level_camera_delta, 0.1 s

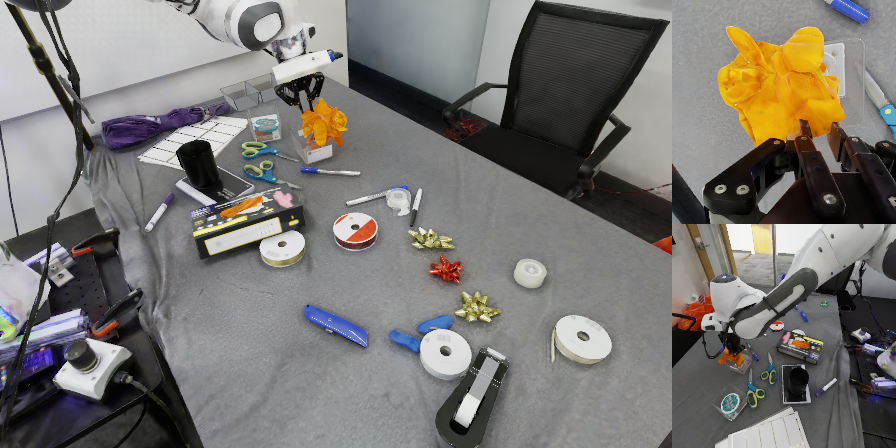R -110 486 1000, 12 98 15, -96 16 -25, 23. Camera 624, -4 68 74, 100 6 0

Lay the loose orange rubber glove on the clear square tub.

R487504496500500499477
